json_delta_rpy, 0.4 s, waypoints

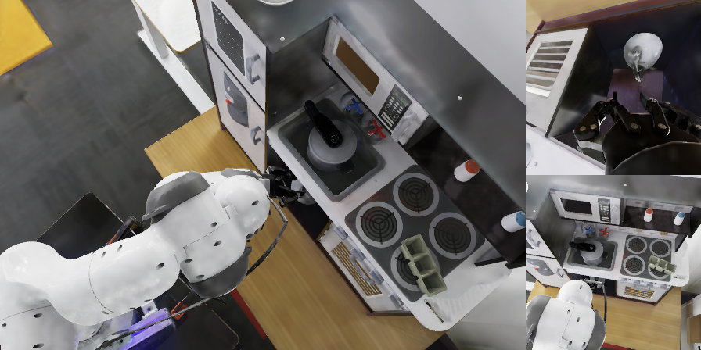R 627 -121 -220, 69 -48 -55, 44 87 -21, 54. Camera 269 -296 1056, 23 21 -95, 67 -74 0

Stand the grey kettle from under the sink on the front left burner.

{"arm": {"position": {"x": -13.1, "y": 21.0, "z": -14.4}, "rotation": {"roll": 1.9, "pitch": -1.0, "yaw": 0.6}, "grip": 0.60}}
